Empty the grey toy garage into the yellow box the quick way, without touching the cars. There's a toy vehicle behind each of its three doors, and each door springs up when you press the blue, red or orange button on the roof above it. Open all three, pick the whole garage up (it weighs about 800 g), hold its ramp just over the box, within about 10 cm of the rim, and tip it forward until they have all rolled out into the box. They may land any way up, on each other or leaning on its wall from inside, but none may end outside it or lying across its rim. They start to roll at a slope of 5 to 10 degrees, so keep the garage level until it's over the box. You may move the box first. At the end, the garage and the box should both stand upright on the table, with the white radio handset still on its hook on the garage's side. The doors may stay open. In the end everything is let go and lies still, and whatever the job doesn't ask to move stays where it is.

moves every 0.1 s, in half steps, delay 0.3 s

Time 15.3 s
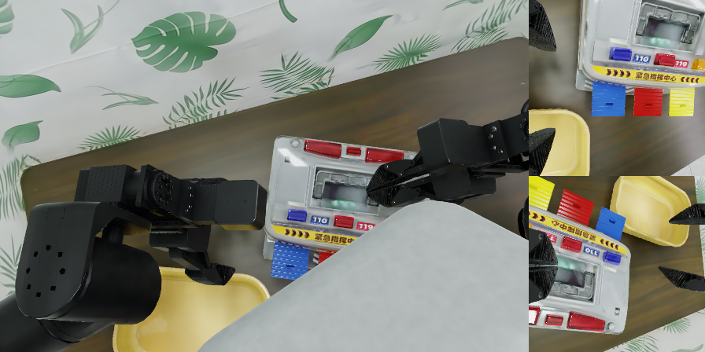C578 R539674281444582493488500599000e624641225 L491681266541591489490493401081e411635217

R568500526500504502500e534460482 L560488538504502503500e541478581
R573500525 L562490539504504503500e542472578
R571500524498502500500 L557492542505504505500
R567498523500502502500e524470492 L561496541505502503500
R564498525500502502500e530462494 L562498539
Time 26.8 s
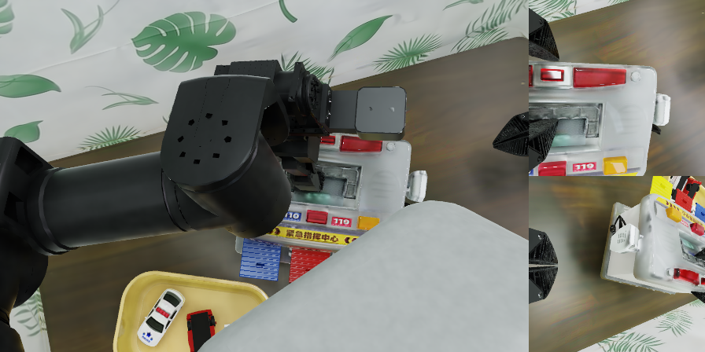C578 R581672296439579492488500599000e640618218 L522673293535594501488505401062e434620255

L525544497493502503490
L515534495
L511534498
L507530493
L504518493
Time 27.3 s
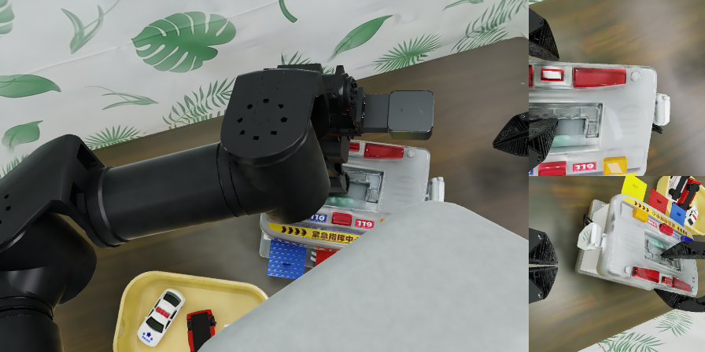C578 R581672296439579492488500599000e640618218 L530684294534594496487501401062e443625256

L503508496500500500520
L502504498500500500520
L501502496498500500517
L499504496498500500507
L499504496
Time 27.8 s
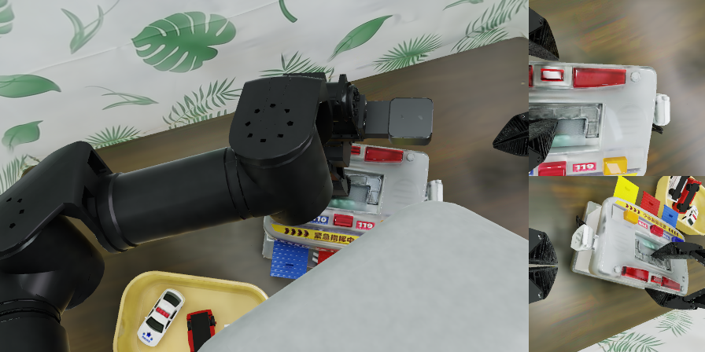C578 R581672296439579492488500599000e640618218 L531688294534594496487501401073e444627255

L499504496
L499504496
L499504496
L499486496
L496466497
L486440499
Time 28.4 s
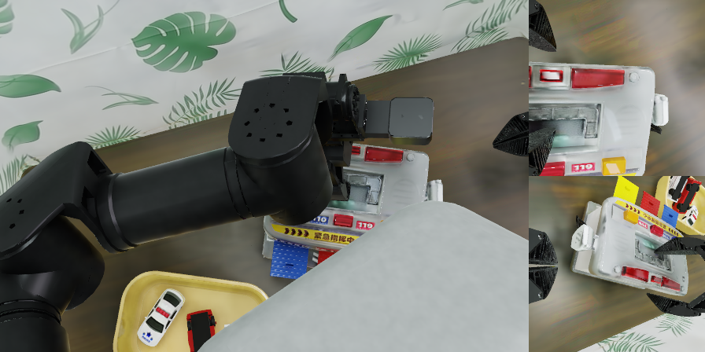C578 R581672296439579492488500599000e640618218 L531688294534594496487501401080e444626255

L476424497
L458426494
L447436490
L453452493
L468460496
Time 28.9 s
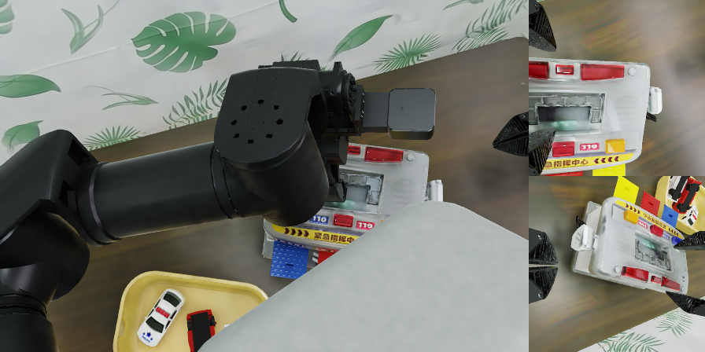C578 R581672296439579492488500599000e640618218 L526675291534594495487499401080e440621257

L484476499
L495490503
hold
hold
hold
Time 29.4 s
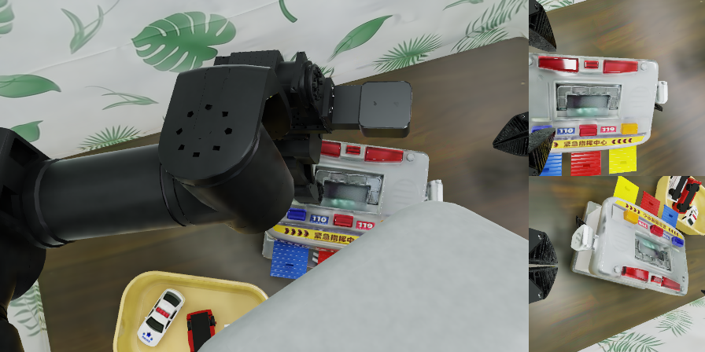C578 R581672296439579492488500599000e640618218 L519667290534594496487500401080e433617256

hold
hold
hold
hold
hold
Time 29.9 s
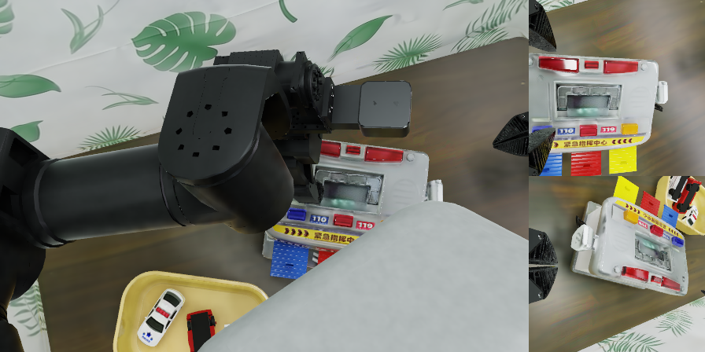C578 R581672296439579492488500599000e640618218 L519667290534594496487500401080e433617256

hold
hold
hold
hold
hold
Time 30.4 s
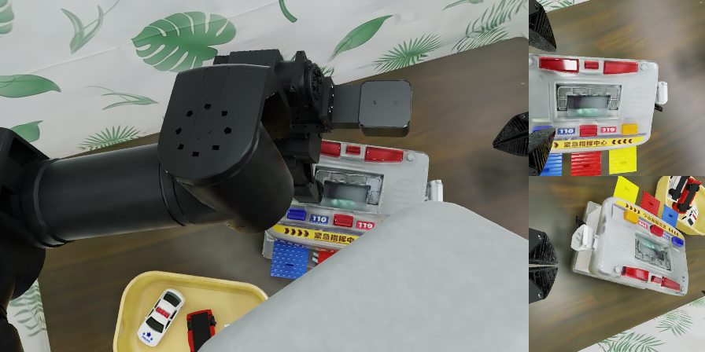C578 R581672296439579492488500599000e640618218 L519667290534594496487500401080e433617256

done
